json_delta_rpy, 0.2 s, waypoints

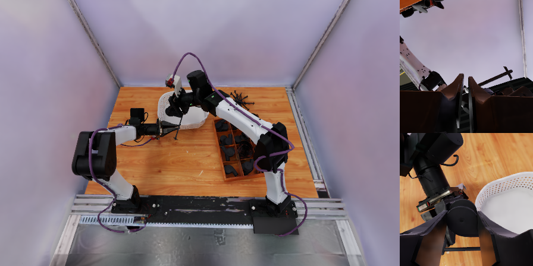R 366 148 249, 16 90 -40, 98 -21 -8, 40. L 328 130 161, 22 -93 -29, 94 11 33, 3. Camera -110 -2 853, 51 3 -86, 2 -100 -2

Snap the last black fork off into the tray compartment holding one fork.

{"right": {"position": {"x": 8.4, "y": 4.0, "z": 34.2}, "rotation": {"roll": 3.2, "pitch": -4.4, "yaw": -0.4}, "grip": 0.00}, "left": {"position": {"x": -11.4, "y": -8.1, "z": -1.8}, "rotation": {"roll": -0.6, "pitch": 0.4, "yaw": -2.6}, "grip": 0.00}}
